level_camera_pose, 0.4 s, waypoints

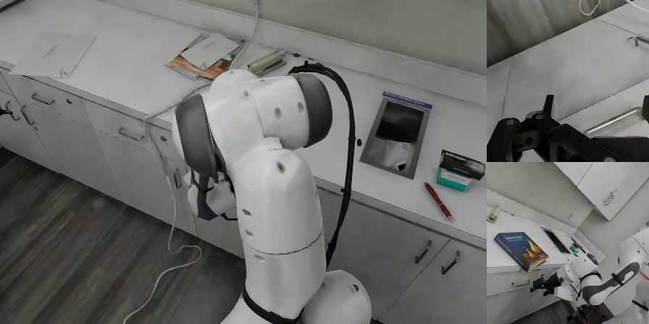R -49 942 681, -2 96 27, -65 -22 73, 88. Camera 860, 1 76 65, 100 -1 0
R488735420498596527435478573088

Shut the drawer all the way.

done
